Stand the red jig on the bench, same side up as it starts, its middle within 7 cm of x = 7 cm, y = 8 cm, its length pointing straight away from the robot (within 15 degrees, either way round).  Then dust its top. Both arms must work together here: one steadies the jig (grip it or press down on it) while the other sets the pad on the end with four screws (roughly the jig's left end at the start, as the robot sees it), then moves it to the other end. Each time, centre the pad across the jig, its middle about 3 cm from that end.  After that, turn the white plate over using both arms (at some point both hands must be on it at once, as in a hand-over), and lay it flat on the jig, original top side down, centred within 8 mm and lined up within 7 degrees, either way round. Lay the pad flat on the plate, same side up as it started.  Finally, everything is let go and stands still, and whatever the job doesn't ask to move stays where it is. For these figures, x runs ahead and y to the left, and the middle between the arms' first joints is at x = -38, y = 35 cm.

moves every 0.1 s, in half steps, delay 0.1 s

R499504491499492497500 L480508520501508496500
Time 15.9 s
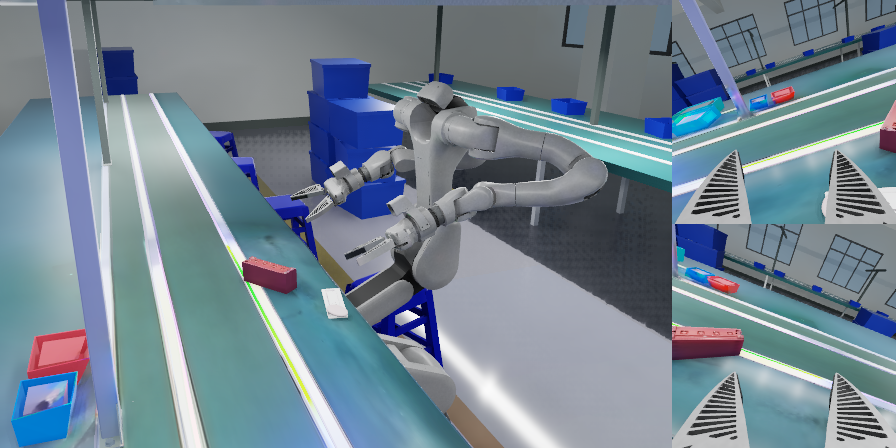C520 R464668744413539469456467583119e624628774 L508661620412535468478528593119e657604617

R500508483499484496500 L459518543505516491500
R498506487499488497500 L465506532504512495500
R497506484497488497500 L461502531501514496500
R497508480497482497500 L454514545505518493500
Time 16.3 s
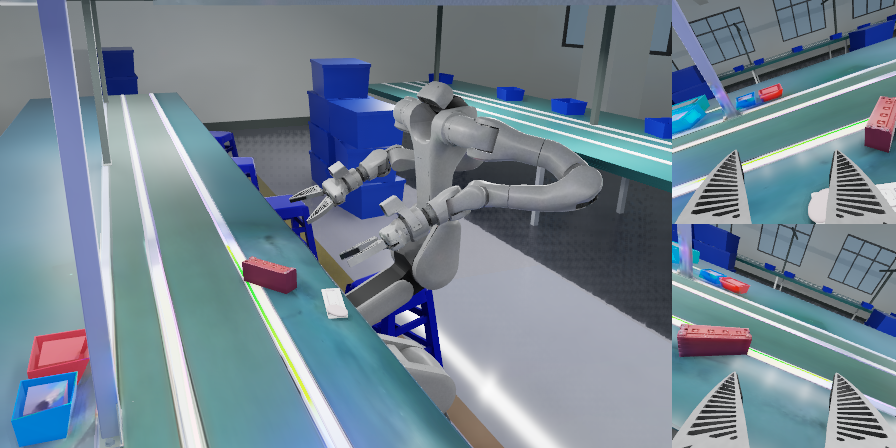C520 R464670742417541462448469580119e621631776 L503664626411540477486525596119e653608613

R497508478497480497500 L446514548503520492500
R497504484499486497500 L460506532501514496500
R495502483499486497500 L459506532501514496495
R497508480498484495500 L453518547505518491495
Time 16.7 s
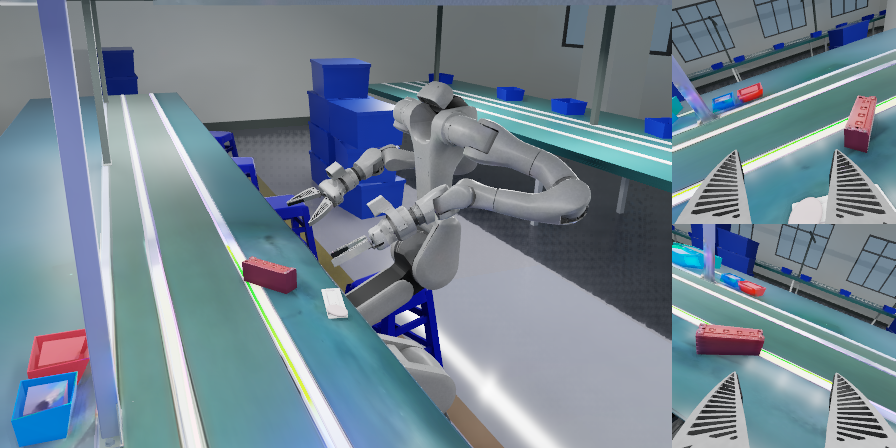C520 R464671738423543452438471573119e616638780 L495667634412545488498522597117e644613606

R496508477498482495500 L445512546503520492500
R497504484499486497500 L458502527501514498500
R497504484499486497500 L456504527501514496500e433494463
R499508480497482497500 L454516545505518491500e412492455
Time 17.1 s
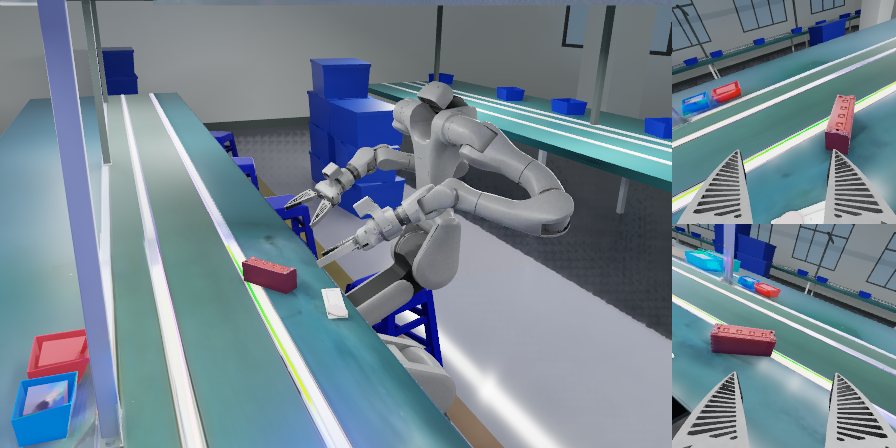C520 R464673734431545443429474565119e607644785 L486672645414552502513516598114e629617598

R495508479498480495500 L441508538500518494500
R495504483499486497500 L454498521499512497500
R495504485499486497500 L449492518500512500496
R498506482497482497500 L451512540505518493500
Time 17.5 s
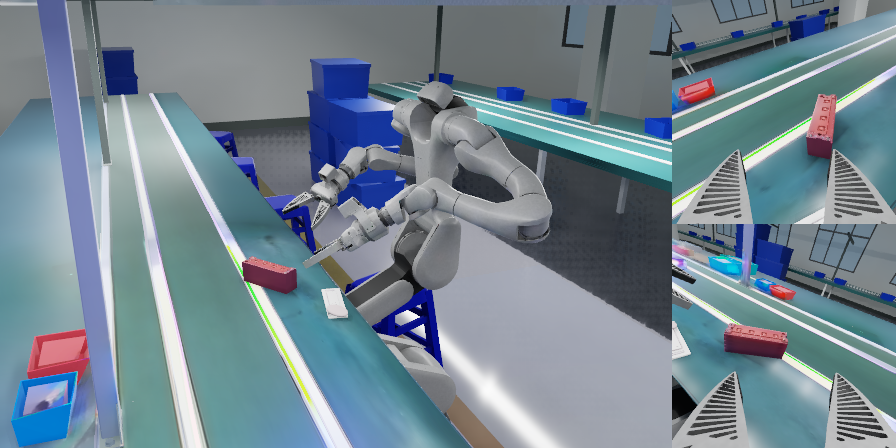C520 R463675731439546435422477558119e600649790 L478675652417555512523514596113e615617592

R495506479497480497500 L441506538502518494500
R495502483499486497500 L449490518500512500500
R495500485499486497500 L449490524503512499500
R498506482497484497500 L451510540505516493500
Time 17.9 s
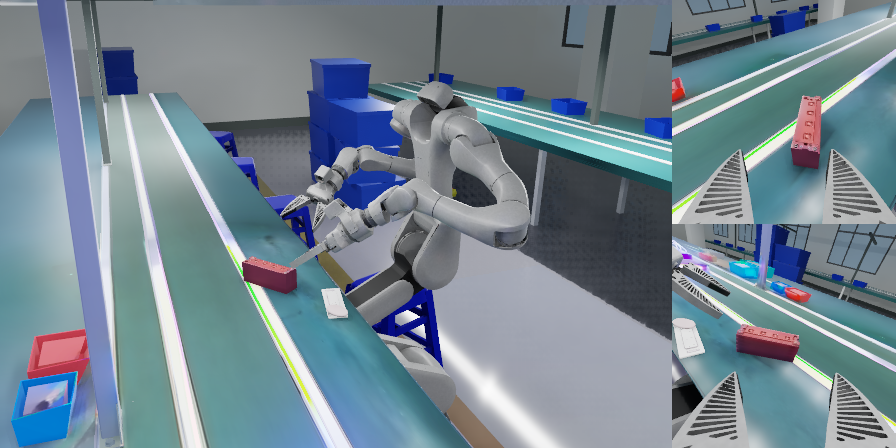C520 R463677727450547427414481547119e591653795 L470680661423560524536508593110e600622590

R496508482499482497500 L441502540504518495500
R497502484499486497500e459506525 L451494525503512499500
R497500486499488497500 L459496519503510499495
R497502490499488497500 L468506524501510496495
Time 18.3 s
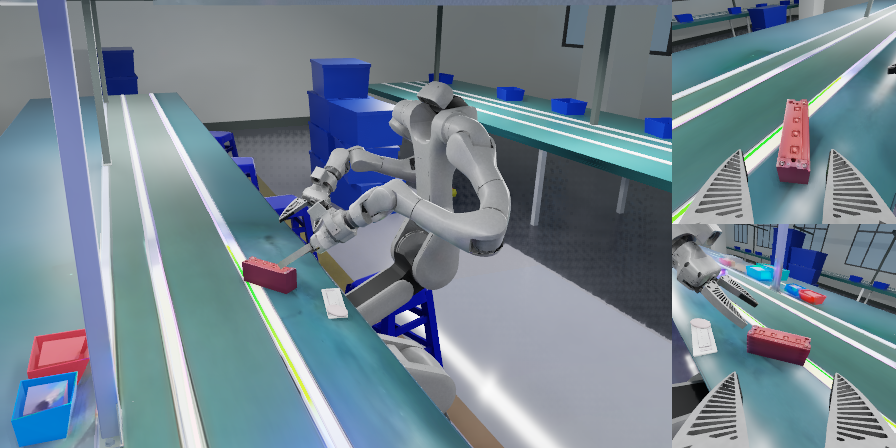C520 R463678724458547422409484539119e583654799 L462682668429562534546504589107e589626591

R497502490498490499500 L469502521501508496500
R497500490500492500500 L472498518503506499500
R500500489498492499500e478492524 L479500511501506498500
R499500491498494499500e482490525 L483502511
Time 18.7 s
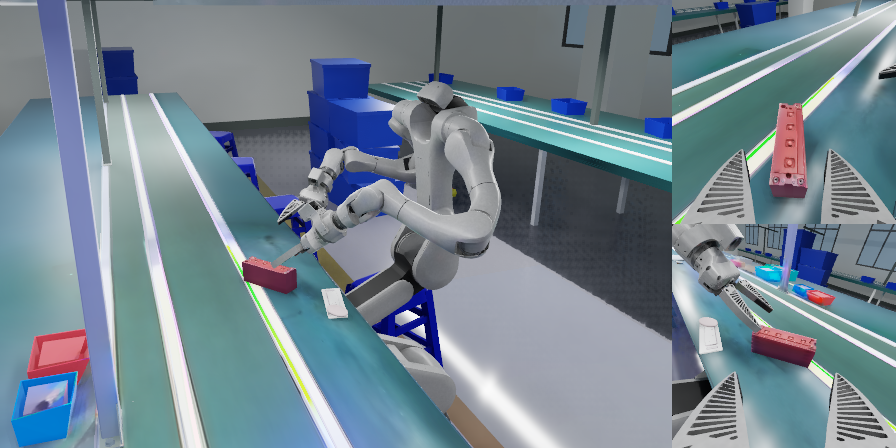C520 R462678723464547419407485533119e578655801 L457683672433563539551501586104e582628592

R499504496 L485500507500504500500
R502502494501496498500 L491502507
R502502494 L490502505501502498500
R502502494499496497500 L491500507
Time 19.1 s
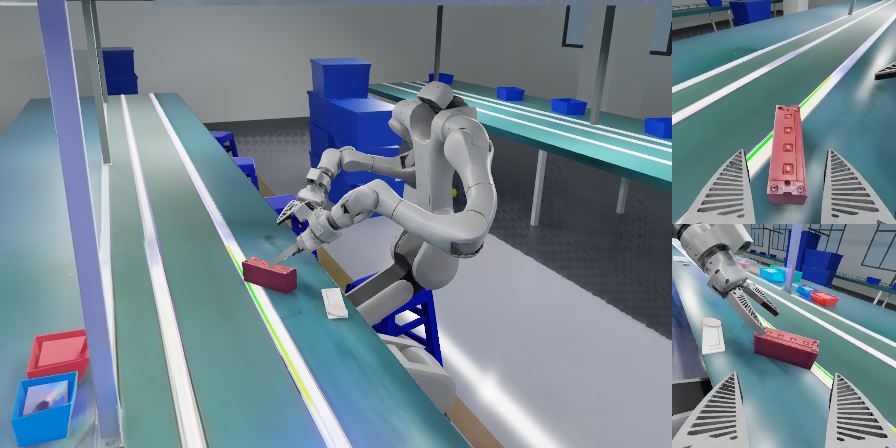C520 R462679722466547419406485531119e575653804 L455684674434564540552500585104e578628593

R502502494e490492516 L491500507501504498500
R499500496498496499500e491490518 L493504508
R503502499 L494502500
R503502499
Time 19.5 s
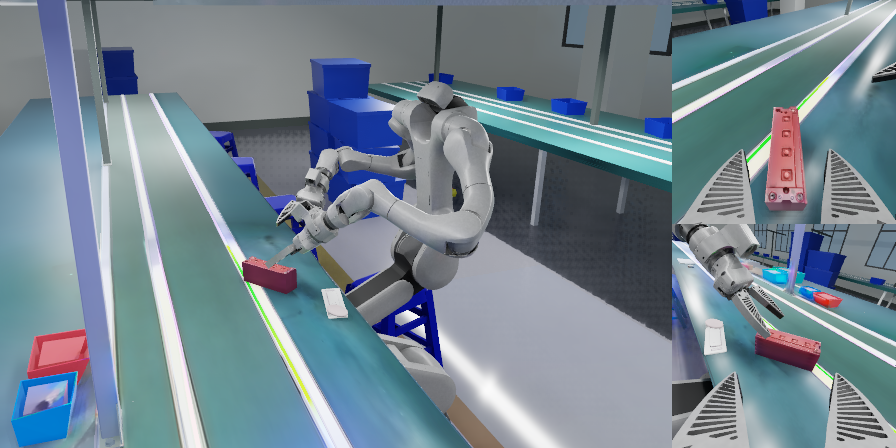C520 R462679722467547418405486529119e574653806 L454684675435564542554499584104e576628593

R503500497
R503500497
hold
hold
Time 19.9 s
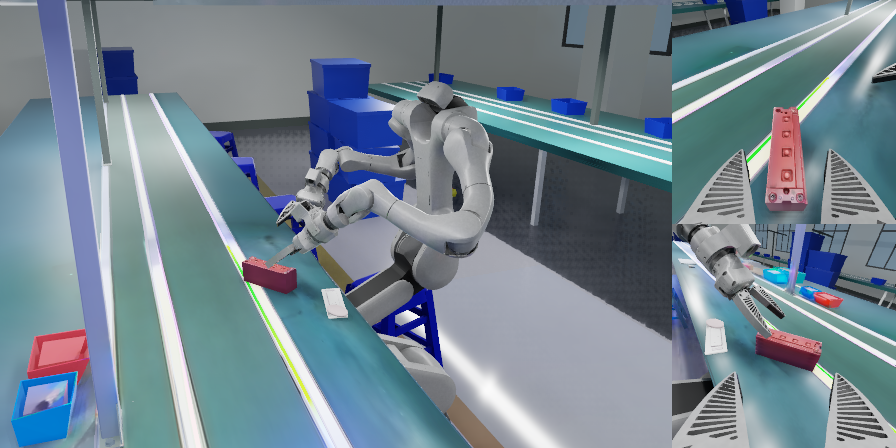C520 R462679721468547418405486529119e574653806 L453684675435564542554499584104e574629594

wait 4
L481518512
L461536524
L452534532
L453528530
L464518523503502503493
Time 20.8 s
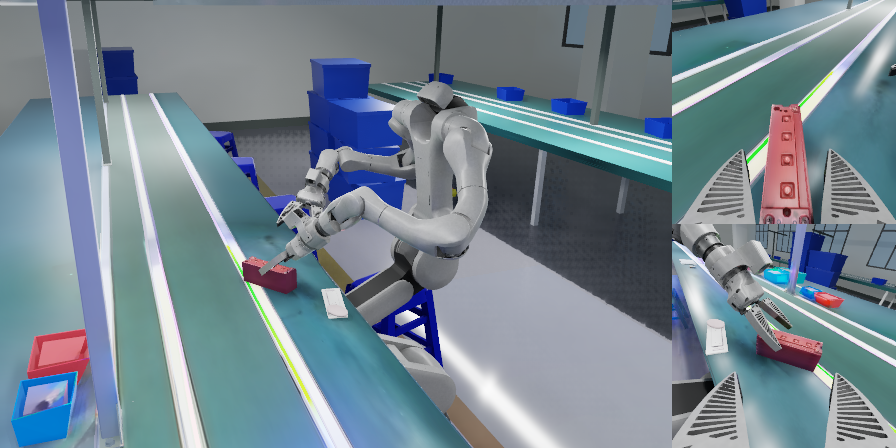C520 R462679721468547418405486529119e574652807 L446693680436565541554500584104e569632597

L475510516503502503493
Re500492511 L484506509502500501492
Re500490513 L489502507
L492500504500500500460
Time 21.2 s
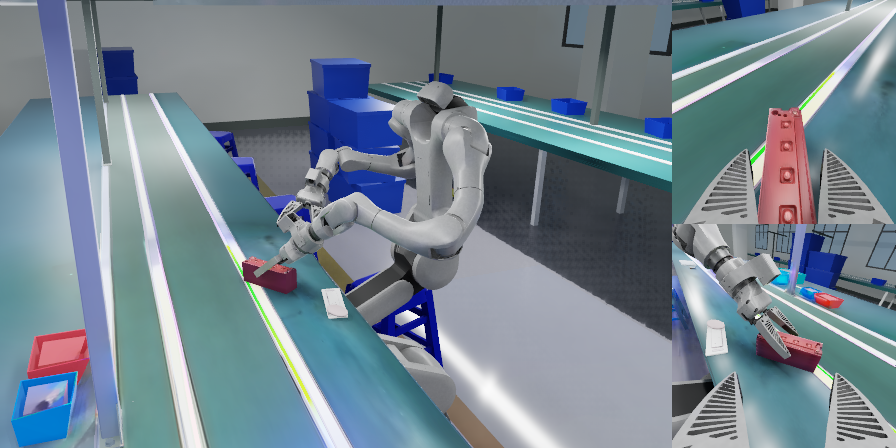C520 R462679721468547418405486529119e574652807 L443695682436564543555499584092e565634599

L497500501500500500460
L500498500500500500460
L500500500500500500460
L500500500500500500460
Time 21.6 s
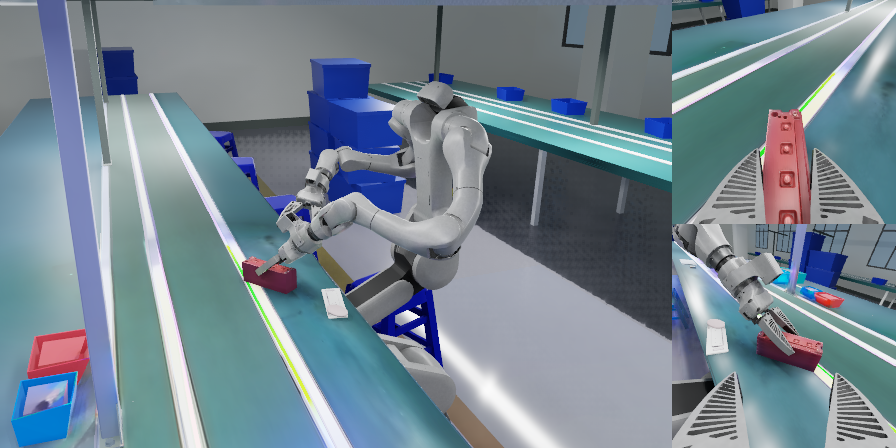C520 R463679721468547418405486529119e573652808 L442695682436564543555499584067e565634599

L500500500500500500460
R500502494501494498500 L504470499500502500490
R498504487499486497500 L508440501500506500490
R498500489498488499500 L500446500
